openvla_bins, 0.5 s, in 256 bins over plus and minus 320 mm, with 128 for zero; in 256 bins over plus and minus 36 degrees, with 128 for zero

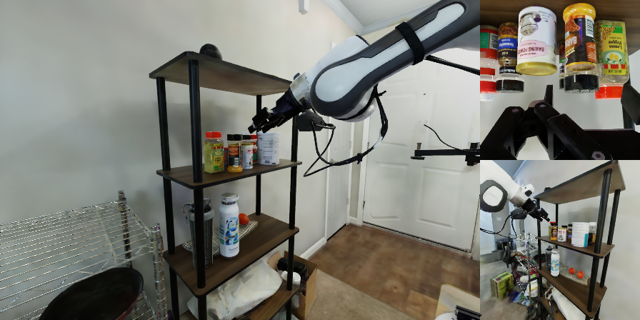R 58 -99 641, -63 44 64, -67 12 -74, 70. Camera 504, 0 -99 -16

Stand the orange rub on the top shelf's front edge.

128 128 128 128 128 128 205
